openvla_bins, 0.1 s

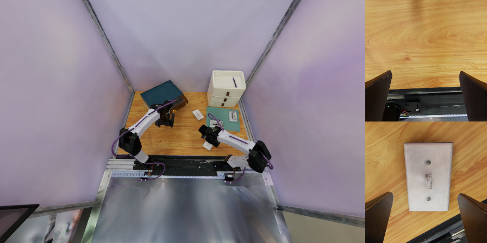R 218 150 928, 26 11 96, 81 51 -28, 85. L -133 35 916, 2 28 96, 100 8 -5, 85. Camera 954, 0 -50 -86

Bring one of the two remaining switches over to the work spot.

128 128 128 128 128 128 255 128 128 128 128 128 128 255
